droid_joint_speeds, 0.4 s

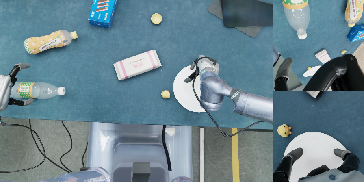R joints 50 -94 36 -93 21 70 -70, 387 -171 32, -20 44 -88, 86 -35 -37, 62, tips 6 86 129, -3 136 144, -12 77 84, -30 81 77, -49 79 77. L joints -2 -67 3 -90 96 90 2, 266 396 181, 39 -53 -75, 90 8 42, 101, tips 7 63 137, 13 155 141, 24 86 75, 39 85 65, 53 88 52. Camera 146 13 849, 19 3 -98, 9 -100 -1

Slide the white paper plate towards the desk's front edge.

[-0.43, 0.08, -0.28, -0.71, -0.45, 0.35, 0.29, 0.40, 0.000, 0.000, 0.000, 0.000, 0.000, 0.000, 0.000, 0.000, 0.000, 0.000, 0.000, 0.000, 0.000, 0.000, 0.000, 0.00, 0.00, 0.00, 0.00, 0.00, 0.00, 0.00, 0.00, 0.000, 0.000, 0.000, 0.000, 0.000, 0.000, 0.000, 0.000, 0.000, 0.000, 0.000, 0.000, 0.000, 0.000, 0.000]
